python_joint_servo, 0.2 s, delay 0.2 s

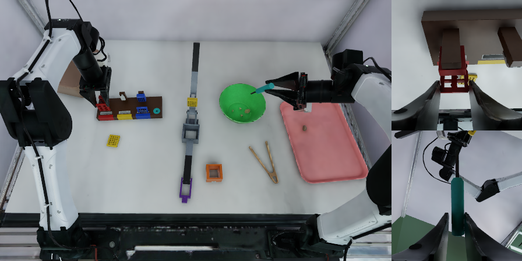R joints -11 101 76 -50 -66 84, 369 -204 225, 27 87 -40, -93 12 -36, 15. L joints 0 139 128 -83 1 -3, 425 304 76, -5 -2 -100, 5 -100 1, 35. Camera 1 4 715, 44 -2 -90, 0 -100 2
right.servo_j([-0.186, 1.755, 1.320, -0.866, -1.147, 1.467])
right.gripper.move(0.015)
left.servo_j([-0.006, 2.420, 2.238, -1.447, 0.016, -0.047])
left.gripper.move(0.035)

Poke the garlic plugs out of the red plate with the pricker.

right.gripper.move(0.000)
left.servo_j([-0.006, 2.430, 2.250, -1.462, 0.009, -0.052])
left.gripper.move(0.021)
